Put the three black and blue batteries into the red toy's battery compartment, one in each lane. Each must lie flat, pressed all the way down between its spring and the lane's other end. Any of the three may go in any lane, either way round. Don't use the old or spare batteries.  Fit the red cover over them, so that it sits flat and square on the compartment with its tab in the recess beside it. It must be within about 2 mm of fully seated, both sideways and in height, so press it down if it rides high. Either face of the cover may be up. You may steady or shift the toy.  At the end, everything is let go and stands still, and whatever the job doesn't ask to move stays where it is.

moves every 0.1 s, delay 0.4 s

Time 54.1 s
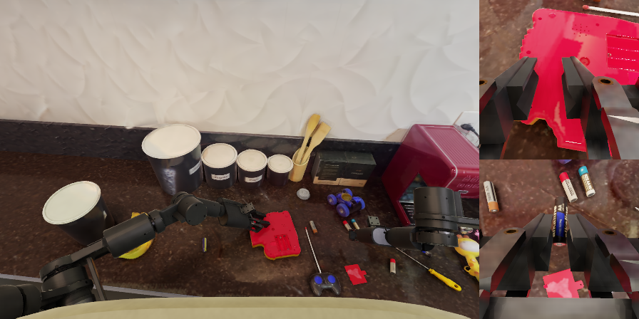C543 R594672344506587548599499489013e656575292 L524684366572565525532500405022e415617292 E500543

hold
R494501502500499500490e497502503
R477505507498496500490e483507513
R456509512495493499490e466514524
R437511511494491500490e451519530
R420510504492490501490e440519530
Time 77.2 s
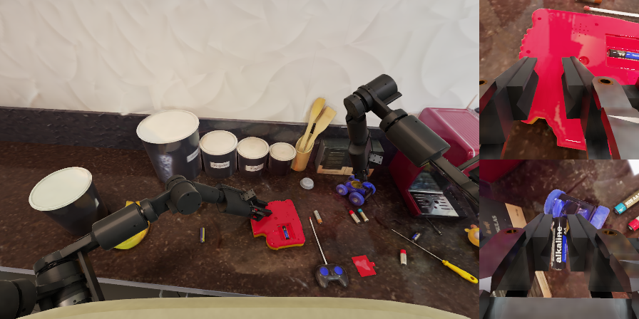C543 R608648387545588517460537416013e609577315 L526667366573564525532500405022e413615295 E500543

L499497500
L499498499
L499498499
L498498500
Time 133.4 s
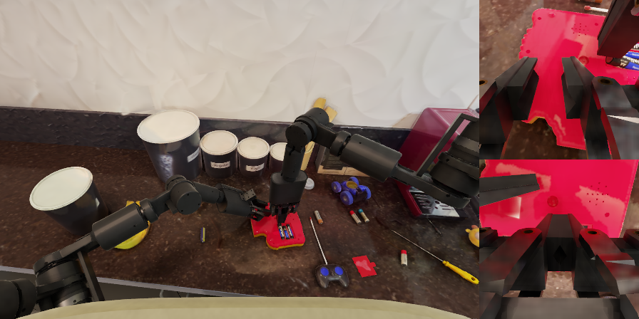C543 R535665354500600501599499516000e593576316 L526667366573564525532500405022e413615295 E500543

R499507499 L499497499
R499505499 L498498500
R500503498 L499498499
R501503497 L499497499
R502503497 L499498499
R501504496 L499498499
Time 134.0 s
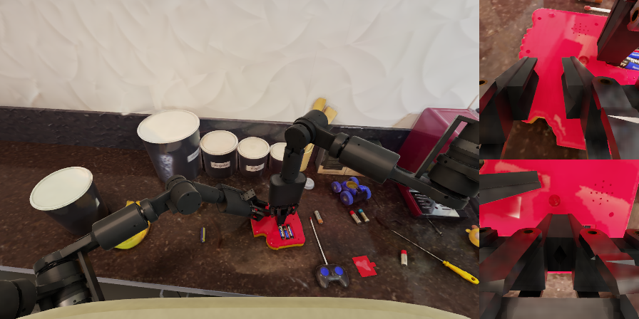C543 R535666354500600500599499516000e593576315 L526667366573564525532500405022e413615295 E500543

R501504495 L498497500
R501503496 L499498499
R501503496 L499498499
R501503495 L498498500
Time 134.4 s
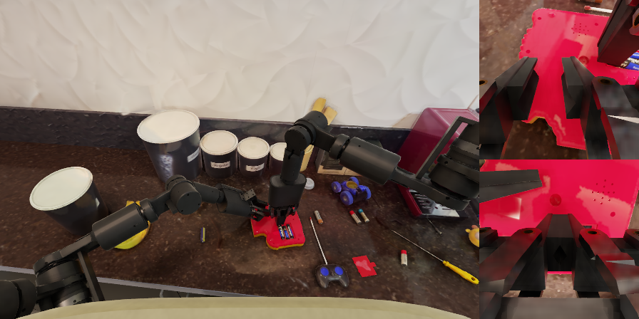C543 R535667354500600502599500516000e594577315 L526667366573564525532500405022e413615295 E500543

R502504494 L499498499
R501501496 L499498499
R502502495 L499498499
R502502496 L499498499
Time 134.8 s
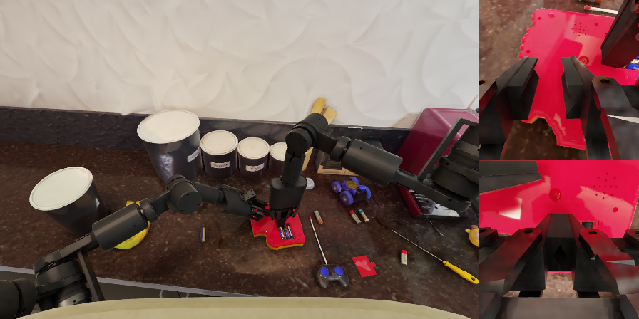C543 R535668352500600501599500516000e595578315 L526667366573564525532500405022e413615295 E500543

R501501498 L499497500
L499497499
L499498499
L499498500
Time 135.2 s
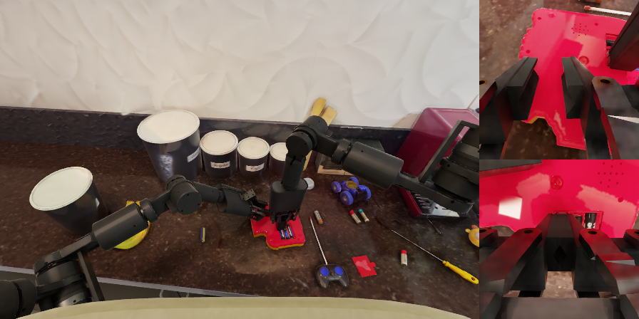C543 R535668350500600501599500516000e596578315 L526667366573564525532500405022e413615295 E500543

L499498499
L499498499
L499498499
L498498499
L498497500
L499497500
L499498499
L499498499
L499498499
L499498499
R503500501 L499497499
R506499502 L499498499
R507499501 L499498499
R503502500 L499497500
R500505500 L499498500
R498506500 L499498499
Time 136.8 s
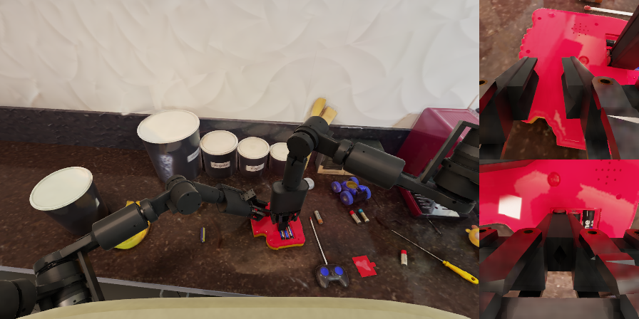C543 R536668350500600501599500516000e597578315 L526667366573564525532500405022e413615295 E500543

R499504500 L499497499
R500503500 L498498499
R500504500 L498498499
R500504500 L499498500
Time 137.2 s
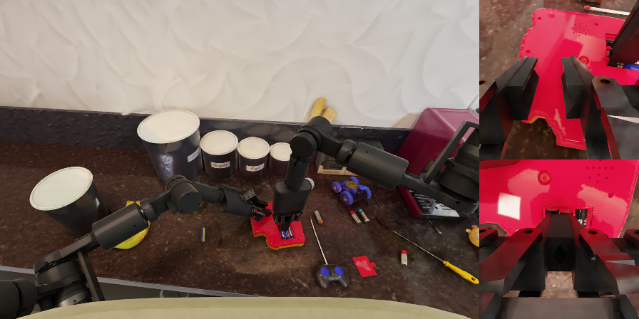C543 R537669350500600501599500515000e598579315 L526667366573564525532500405022e413615295 E500543

R500502500 L499498500
L499497499
R500496501 L499498499
R500489501 L499498499
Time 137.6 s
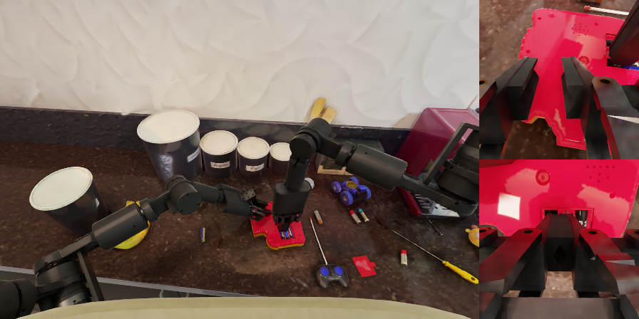C543 R538670350500600500599500515000e598579315 L526667366573564525532500405022e413616295 E500543

R501490500 L499497499
R500496501 L499498500
L499498499
L499498499
L499498499
L499497499
L499498500
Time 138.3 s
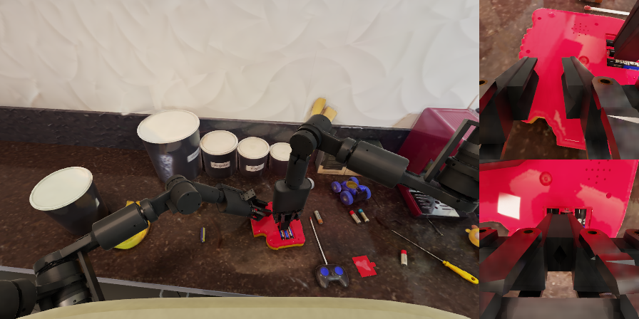C543 R537667350500600501599499516000e598578315 L526667366573564525532500405022e413615295 E500543

L498498500
L499497499
L499498499
L498498499
L499497499
L499498499
L499498499
R498495499500501500540 L499498500
R496489499500501500540 L499498499
R495488499500500501540 L499498499
R494488499500499501525 L499498500
R497494499500500500510 L499497499
L498497499
L498498499
L499498499
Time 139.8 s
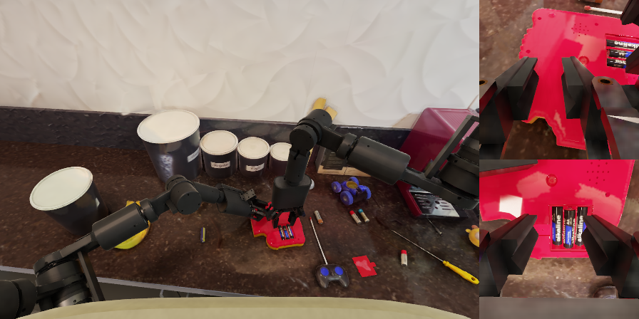C543 R536664350500600501599500515041e598576316 L526667366573564525532500405022e413615295 E500543

L499498499
L499498499
L499497499
L499497499
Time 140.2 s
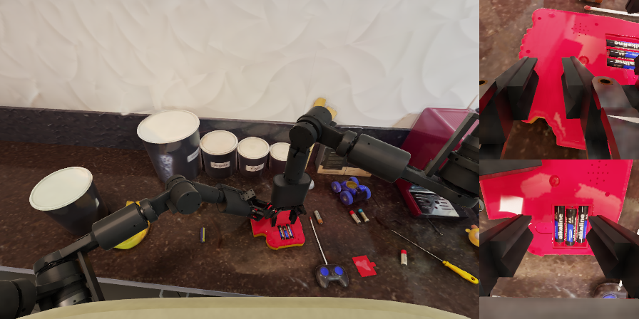C543 R535662350500600501599500515050e597575316 L526667366573564525532500405022e413615295 E500543

L499498499
L499498500
L499498500
L499498499
L499498499
L499497499
R501501500e500501500 L499497499
R504501500500503500500e504502500 L499498499
R509502500500507500500e510503500 L499498499
R514503499500510501500e516504499 L499498500
R519504499499513501500e521505498 L499498499
R523504498499516501500e524506497 L499498499
R526504496500518501500e529506496 L498498500
R529505495500520501500e531506494 L498498499
R532505493499522500500e533506492 L499497499
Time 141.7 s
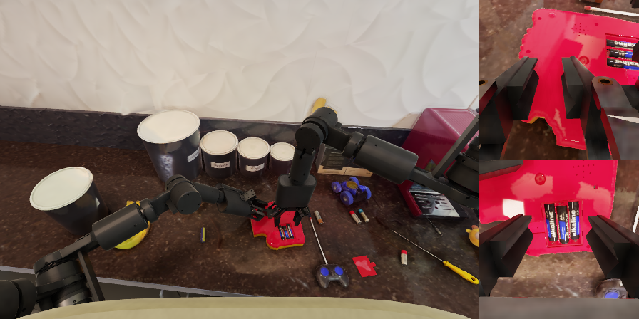C543 R538662349499600501600501505050e601576316 L526667366573564525532500405022e413615295 E500543

R535505491499522500500e534506490 L499497499
R536504489500523501500e537505488 L499498499
R536504487500524500500e537504486 L499498500
R536503485499523500500e535503485 L499498499
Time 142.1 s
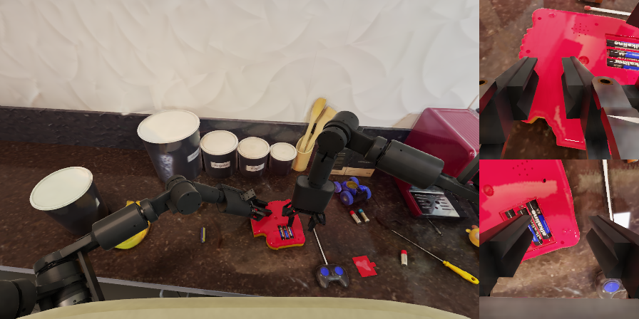C543 R551664347498600500596502473050e615579314 L526667366573564525532500405022e413615295 E500543

R537503483499523500500e535502483 L499497499
R537503482499524499500e534501481 L499497499
R534502480499523499500e531501481 L499498499
R532501480500521499500e530500480 L499498500
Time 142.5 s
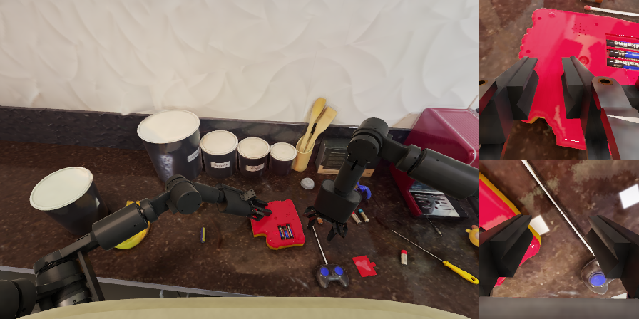C543 R566665342497600501580502440050e630580309 L526667366573564525532500405022e413615295 E500543

R530501480500519499500e527498480 L499498499
R527501481499517499500e524498482 L499498499
R523500482499515499500e520498483 L499497500
R519500484500513499500e517497485 L499497499
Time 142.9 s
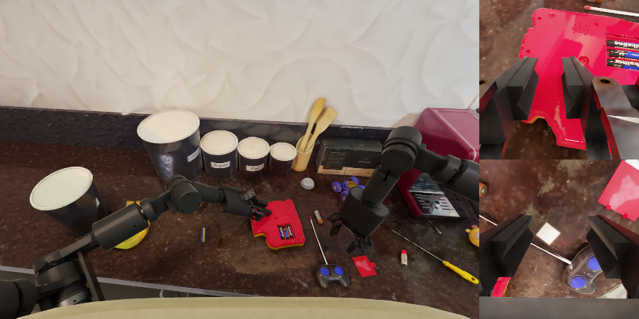C543 R581666334498600501553502415050e644581301 L526667366573564525532500405022e413615295 E500543

R515500487500511499500e514498488 L499498499
R511500490500508499500e509499491 L499498499
R507501494500504500500e506499494 L499498499
R503501498e503500498 L499497500
